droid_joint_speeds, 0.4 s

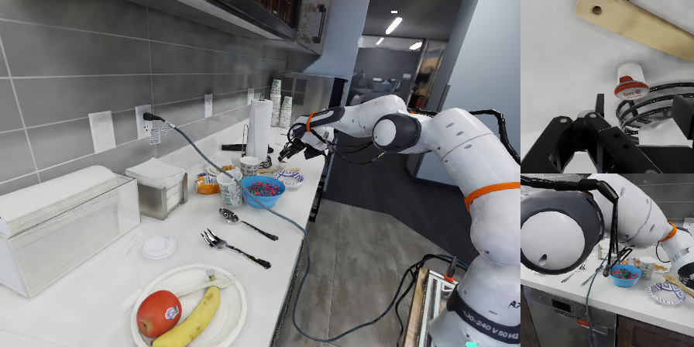R joints -32 57 4 -63 27 153 -44, 796 -428 53, 60 -7 -80, 13 99 1, 66. Camera 202 643 491, 51 -76 -40, -79 -60 11

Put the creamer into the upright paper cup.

[0.00, 0.06, 0.00, 0.04, 0.01, 0.01, -0.01, 0.26]
